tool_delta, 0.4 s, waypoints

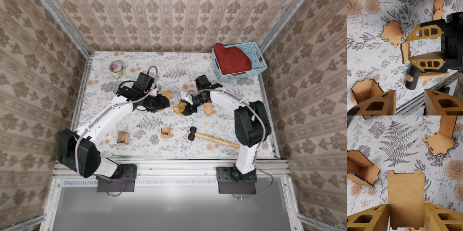R 42 774 306, -78 59 -20, -8 22 97, 32. L -34 694 287, 62 78 10, 78 -62 10, 27. Camera 850, 1 94 33, 100 -1 0

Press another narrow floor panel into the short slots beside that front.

R528482480499514481489 L496523513488500496501
